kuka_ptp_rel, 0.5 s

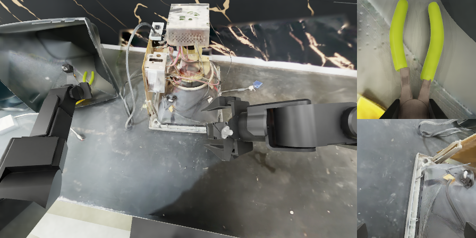R joints -45 46 69 -137 -34 17 56, 376 -44 227, 32 65 -69, 88 7 47, 81. L joints 22 -27 0 61 25 -2 -36, 671 452 29, 74 14 -66, 18 -98 0, 24. Torso joints 60. Base. Camera 220 27 540, 50 0 -87, 0 -100 0

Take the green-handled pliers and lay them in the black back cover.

R: PTP_REL {A1 0.01, A2 0.00, A3 0.00, A4 0.17, A5 0.00, A6 0.00, A7 0.03}
R: GRIP(81.6)
L: PTP_REL {A1 0.29, A2 0.00, A3 0.00, A4 -0.12, A5 -0.01, A6 -0.02, A7 0.10}
L: GRIP(42.4)
